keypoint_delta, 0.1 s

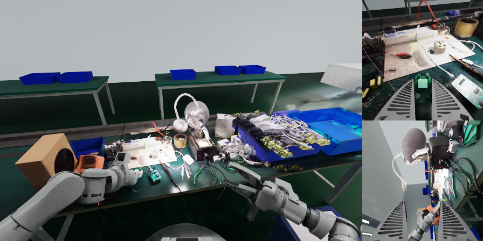R 192 477 394, -79 -4 61, -9 100 -5, 83. L -227 599 503, 6 70 71, 100 1 -10, 40. Base. Camera 614, 0 50 86, 100 0 0

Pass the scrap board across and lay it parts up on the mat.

R500500500500496500499505499 L500500500496500500505500499 B500500500
